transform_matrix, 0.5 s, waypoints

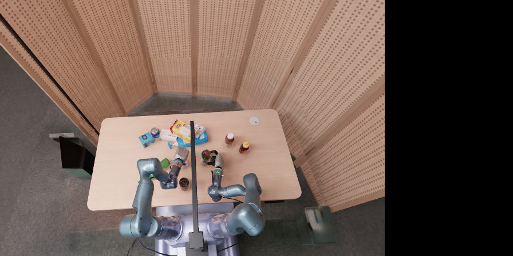R 442 -103 122, 51 82 -27, 85 -53 0, 60, tips -30 87 119, -46 140 133, -46 75 91, -54 66 71, -70 68 55. L 438 56 102, -3 -7 -100, 94 -33 0, 29, tips -5 94 117, 12 123 139, 18 75 88, 38 79 89, 57 85 84. Camera -104 -6 1432, 51 -1 -86, -4 -100 -2
right matrix: 0.142 0.848 0.510 0.442 0.231 -0.530 0.816 -0.103 0.962 0.002 -0.272 0.122; gripper: 0.060; thumb: -0.030 0.087 0.119; index: -0.046 0.140 0.133; middle: -0.046 0.075 0.091; ring: -0.054 0.066 0.071; little: -0.070 0.068 0.055
left matrix: 0.331 0.943 -0.029 0.438 0.941 -0.332 -0.071 0.056 -0.077 -0.004 -0.997 0.102; gripper: 0.029; thumb: -0.005 0.094 0.117; index: 0.012 0.123 0.139; middle: 0.018 0.075 0.088; ring: 0.038 0.079 0.089; little: 0.057 0.085 0.084

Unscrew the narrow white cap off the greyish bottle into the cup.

right matrix: 0.142 0.848 0.511 0.442 0.231 -0.530 0.816 -0.103 0.963 0.002 -0.271 0.123; gripper: 0.092; thumb: -0.033 0.076 0.127; index: -0.047 0.151 0.132
left matrix: 0.330 0.943 -0.031 0.436 0.941 -0.331 -0.070 0.056 -0.076 -0.006 -0.997 0.087; gripper: 0.000
